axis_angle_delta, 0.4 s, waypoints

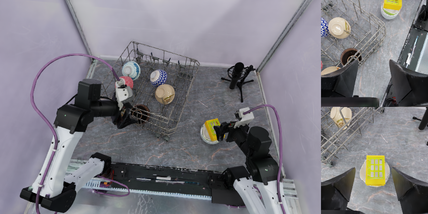R 202 -229 219, 87 35 -34, 35 -93 -4, 78. L 171 157 315, 38 -79 -48, -90 -43 0, 65. Camera -161 27 940, 51 4 -86, 9 -100 1

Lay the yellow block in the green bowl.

done
